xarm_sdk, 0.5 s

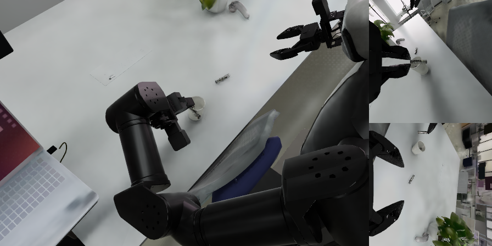R 370 -332 216, 76 23 -60, 28 -96 -2, 92. L 460 28 146, 6 -68 -73, 49 66 -57, 10. Camera 100 469 936, 35 -41 -85, -76 -65 0
right.set_servo_cartesian([370.0, -331.6, 215.9, -178.5, -52.9, 15.0])
right.set_gripper_position(850)
left.set_servo_cartesian([459.8, 27.9, 145.8, -142.0, 21.5, 159.6])
left.set_gripper_position(89)

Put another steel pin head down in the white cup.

left.set_servo_cartesian([469.5, -14.3, 163.7, -154.3, 43.3, 129.1])
left.set_gripper_position(0)
